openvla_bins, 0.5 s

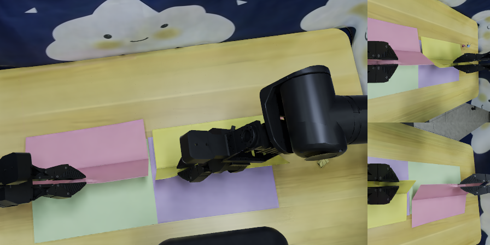R 4 99 875, -52 33 79, -13 -94 31, 9. L -225 124 871, 63 7 77, 15 97 -21, 9. Camera 1018, 0 -22 -98

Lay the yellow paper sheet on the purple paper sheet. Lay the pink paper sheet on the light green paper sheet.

124 172 142 128 129 130 0 137 177 138 129 129 130 0
